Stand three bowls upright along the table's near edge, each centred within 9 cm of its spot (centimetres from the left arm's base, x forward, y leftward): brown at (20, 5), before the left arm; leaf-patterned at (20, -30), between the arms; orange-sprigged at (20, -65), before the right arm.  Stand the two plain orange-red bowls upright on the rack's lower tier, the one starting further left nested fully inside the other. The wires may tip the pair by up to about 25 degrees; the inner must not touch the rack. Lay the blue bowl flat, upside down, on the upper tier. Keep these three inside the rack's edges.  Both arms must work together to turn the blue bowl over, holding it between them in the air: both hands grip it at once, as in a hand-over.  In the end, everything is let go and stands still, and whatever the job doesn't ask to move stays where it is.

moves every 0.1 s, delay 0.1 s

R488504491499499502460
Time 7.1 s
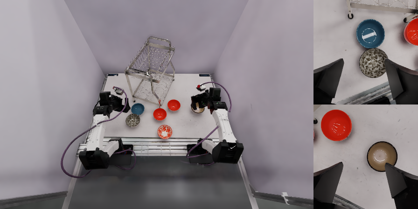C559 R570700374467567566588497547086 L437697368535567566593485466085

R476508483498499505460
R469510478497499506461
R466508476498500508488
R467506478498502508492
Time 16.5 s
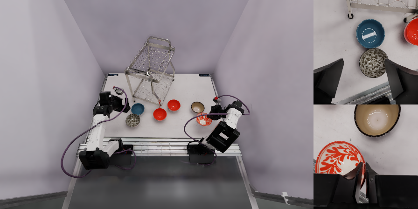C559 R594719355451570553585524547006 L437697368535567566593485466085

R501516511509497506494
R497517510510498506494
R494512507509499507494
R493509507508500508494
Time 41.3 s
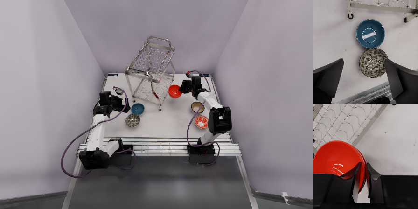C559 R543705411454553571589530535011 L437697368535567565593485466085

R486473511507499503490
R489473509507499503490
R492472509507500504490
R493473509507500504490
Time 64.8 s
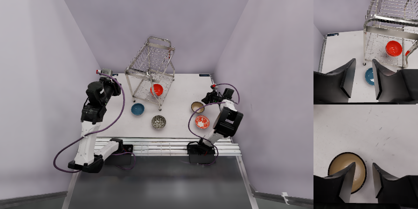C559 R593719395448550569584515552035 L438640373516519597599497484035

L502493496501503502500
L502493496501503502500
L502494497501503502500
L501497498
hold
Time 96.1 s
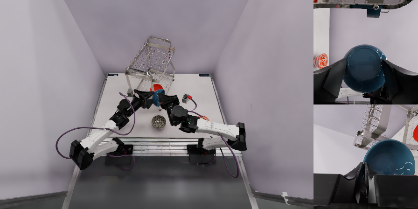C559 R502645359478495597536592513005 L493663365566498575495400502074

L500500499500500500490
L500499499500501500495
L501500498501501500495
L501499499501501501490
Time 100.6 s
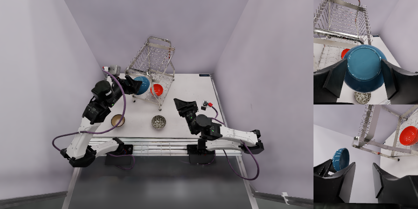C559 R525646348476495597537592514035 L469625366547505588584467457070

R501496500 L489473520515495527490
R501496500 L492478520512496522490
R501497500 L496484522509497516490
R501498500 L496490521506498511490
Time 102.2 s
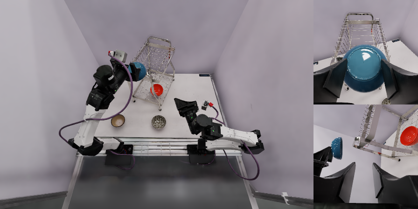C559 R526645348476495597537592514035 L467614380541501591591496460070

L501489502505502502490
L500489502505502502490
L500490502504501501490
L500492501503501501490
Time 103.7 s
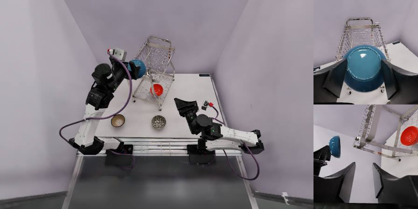C559 R526645348476495597536592514035 L467611381542498591591500458070

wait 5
L505501514
L509500528501500499490
L512500538
L515500544503500498490
L515496543504501498490
L514489538506501497490
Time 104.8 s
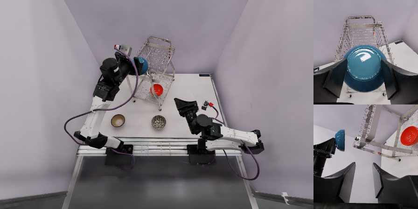C559 R526645348476495597536592514035 L471615393541501591591500459070

L513487536506501496490
L513489536506501496490
L513493534505501497490
L513501535503500498490
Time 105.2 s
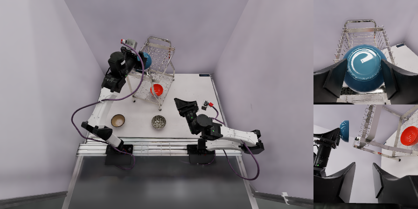C559 R526645348476495597536592514035 L475617406542500591591500458070

L514507535501500499490
L513509532500500499490
L511514529497500500490
L510519526495500502490
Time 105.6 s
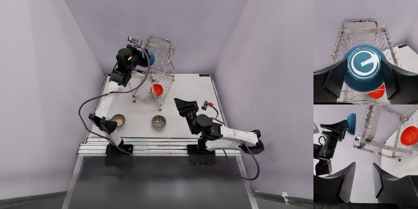C559 R526645348476495597536592514035 L480623418542503591591500458070

L508521521493500502490
L507528516490500503490
L505532512488500504490
L503532509488500504490
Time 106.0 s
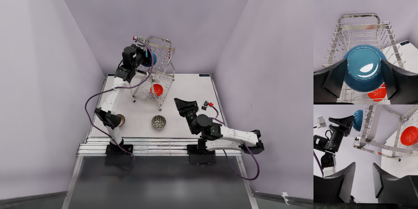C559 R526645348476495597536592514035 L483630426542509590591500458070

L502524506490500503490
L500521502492500503490
L500517499493500502490
L499514498494500502490
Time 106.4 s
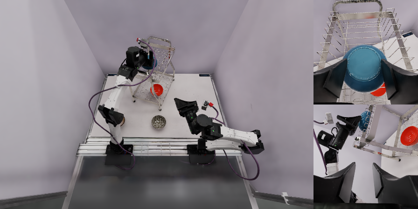C559 R526645348476495597536592514035 L484638429541520589591500458070

L500513498494500502490
L500514499494500502490
L500514500494500502490
L500513499494500501490
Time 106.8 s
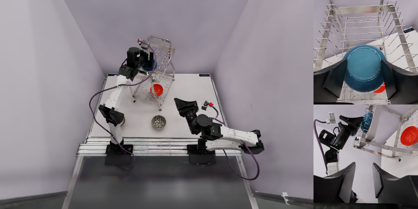C559 R526645348476495597536592514035 L484642429541524588591500458070

L499511499495500501490
L499507498496500501490
L499504498
L499501498
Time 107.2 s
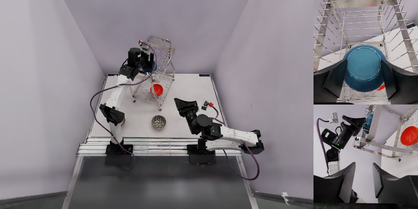C559 R526645348476495597536592514035 L484645429541528587591500458070

L499501498
L499500498
hold
hold
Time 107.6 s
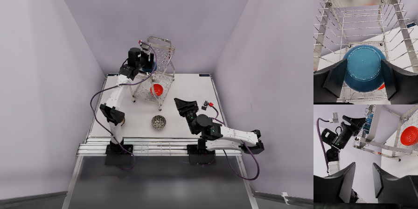C559 R526645348476495597536592514035 L484645429541529587591500458070

hold
hold
hold
L500500500500499500516
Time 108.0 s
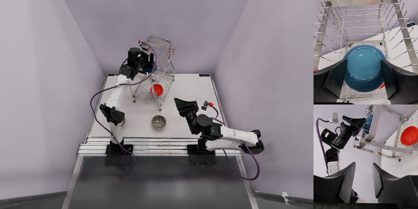C559 R526645348476495597536592514035 L484645429540530587591499458070

L501500500500500500516
L501500500500500500514
L500505500
L500509500
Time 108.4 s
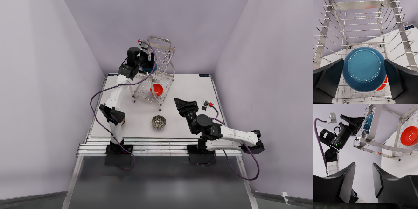C559 R526645348476495597536592514035 L484643429541527587591499458085

L500509500
L500509500
L496491490501499499500
L491472479505499498500
L485455466509499496500
L480435453514499494500
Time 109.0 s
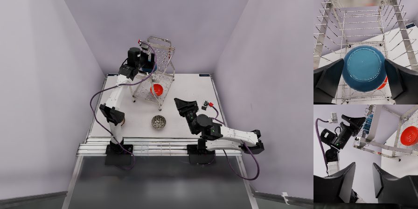C559 R526645348476495597536592514035 L484644428541528587591499458085

L483439459513500494500
L484445459514500494500
L487461463511500495500
L488478464507499497500
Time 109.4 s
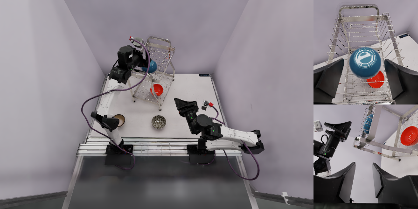C559 R526645348476495597536592514035 L478627416542515590591499458085

L487479460506499497500
L486476456506500497500
L484477455505499498500
L488481465504499499500
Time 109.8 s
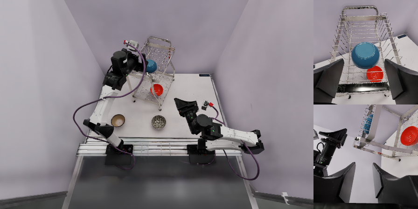C559 R526645348476495597536592514035 L473624406542511590591499458085

L491489470
L494500476498500501500
L495507479496500502500
L495507479496500502500
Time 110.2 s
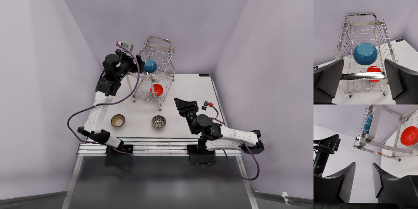C559 R526645348476495597536592514035 L470617398542506591591499458085

L495505479496500502500
L495504480497500502500
L496503482497500501500
L496503483
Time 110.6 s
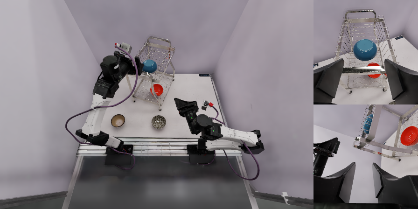C559 R526645348476495597536592514035 L468618394542508591591499458085

L497504483497499501500
L497505484497499502500
L498505487497500502500
L498506491497499502500
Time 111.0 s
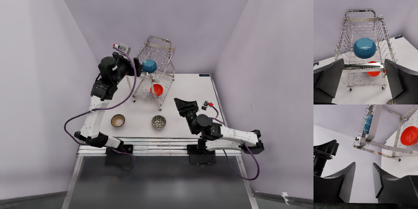C559 R526645348476495597536592514035 L468617391542508590591498458085

L498506493
L499505493
L499504493
L499503493
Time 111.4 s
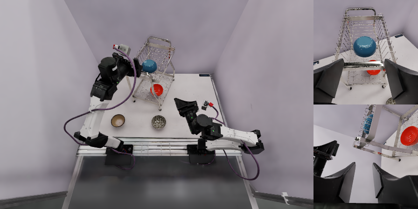C559 R526645348476495597536592514035 L468618390541509591591499458085

L499503494
L498502495
L499501498
L500501500
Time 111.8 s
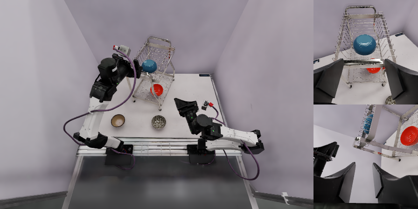C559 R526645348476495597536592514035 L467618388541510591591499459085

L501502501
L501502502
L501502502
L501501502
L501501502
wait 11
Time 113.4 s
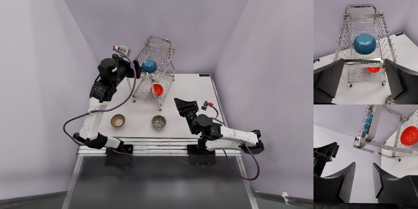C559 R526645348476495597536592514035 L467618388541511591591499459085

hold
hold
hold
hold
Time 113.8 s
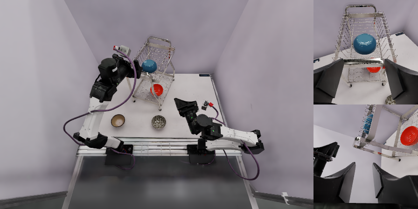C559 R526645348476495597536592514035 L467619389541511591591499459085

hold
hold
hold
hold
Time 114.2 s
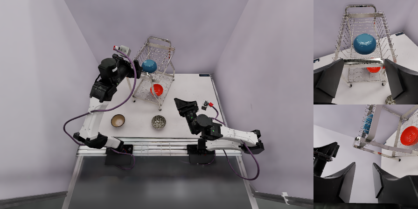C559 R526645348476495597536592514035 L467619389541511591591499459085

done
